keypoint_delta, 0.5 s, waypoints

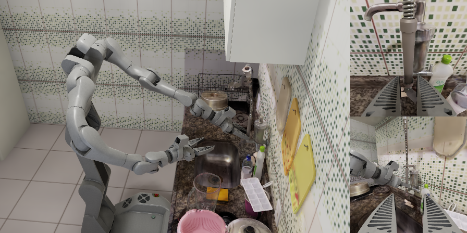R 163 1111 1376, 80 14 58, 58 0 -81, 70. L 413 1209 1576, 84 53 -6, -8 0 -100, 42. Camera 1431, 0 56 83, 100 0 0

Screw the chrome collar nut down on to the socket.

R500500500497500504503500496 L502501498500499509499499491
